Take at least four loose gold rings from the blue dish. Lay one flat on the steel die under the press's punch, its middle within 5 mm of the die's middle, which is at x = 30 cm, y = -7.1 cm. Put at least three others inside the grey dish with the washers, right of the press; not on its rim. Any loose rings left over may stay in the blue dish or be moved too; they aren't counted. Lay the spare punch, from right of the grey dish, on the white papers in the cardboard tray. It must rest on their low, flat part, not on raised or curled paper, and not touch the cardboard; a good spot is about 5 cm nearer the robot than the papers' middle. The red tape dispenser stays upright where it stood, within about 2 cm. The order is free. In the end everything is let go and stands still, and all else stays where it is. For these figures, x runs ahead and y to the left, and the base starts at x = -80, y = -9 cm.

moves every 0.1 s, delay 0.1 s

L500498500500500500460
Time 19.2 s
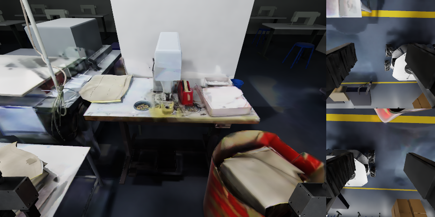C537 R610646292498598479600502500072e623621259 L389645297502599484600498500071e378622263 E500537

L501497499500500500460
L501498500500500500471
L501499500500500500481e496499500
L501500499500500500495e496499499
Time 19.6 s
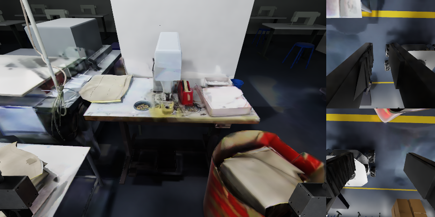C537 R610646292498598479600502500072e623621259 L389644297502599484600498500022e378622264 E500537

hold
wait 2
B505499495
B509498489
B514497486
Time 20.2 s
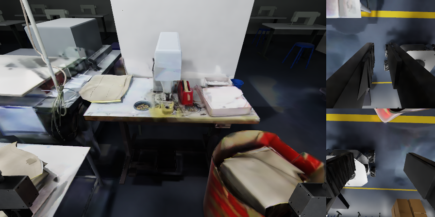C537 R611646292498598479600502499072e624621259 L390644298502599484600498500019e378622265 E500537

B517496482
B518495480
B518495480
B518495480
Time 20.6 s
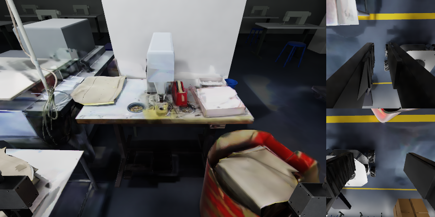C536 R613646289497598479600502498072e626621256 L392644297502599484600498499019e379621263 E500537

B518496480
B518496480
B518496480
B518495480
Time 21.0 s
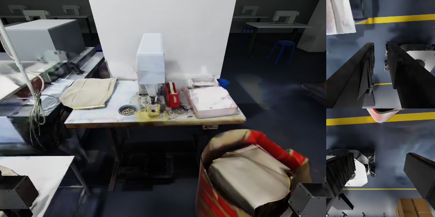C537 R614652293497598479600502499072e626627260 L393650300502599484600498500019e380627267 E500537

B518495480
B518495480
B518496480
B518496480
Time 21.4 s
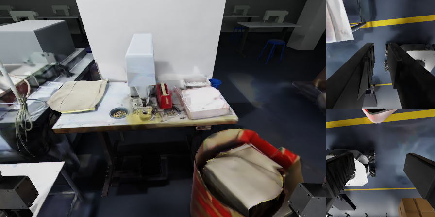C537 R610647288497598479600502498072e622622255 L389645298502599484600498499018e376622265 E500537

B518496480
B518495480
B518495480
B518495480
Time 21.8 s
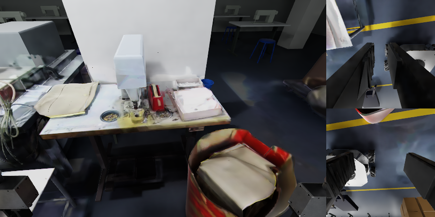C538 R612648290498598479600502499072e625623257 L391646295502599484600498500018e379623262 E500537

B518496480
B518496479
B518496480
B518496480
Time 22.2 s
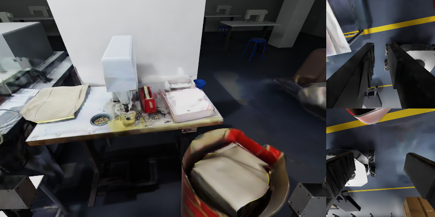C537 R610650289497598479600502499072e623625256 L390648296502599484600498500018e377625263 E500537

B518495480
B518495480
B518495480
B518496480
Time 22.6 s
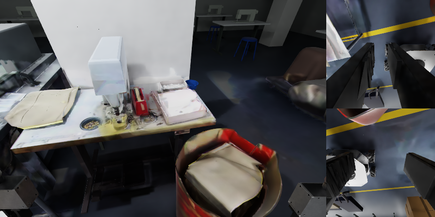C537 R611648291498598479600502499072e624623258 L390646297502599484600498500018e378624263 E500537

B518496480
B518496480
B518496480
B518496479
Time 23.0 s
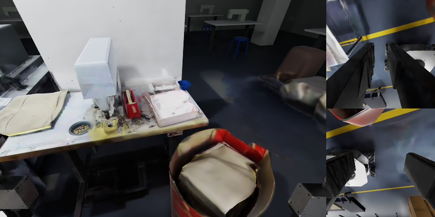C537 R610646290497598479600502498072e622621257 L389644299502599484600498499018e376622266 E500537

B518496479
B518496480
B518496480
B518496480
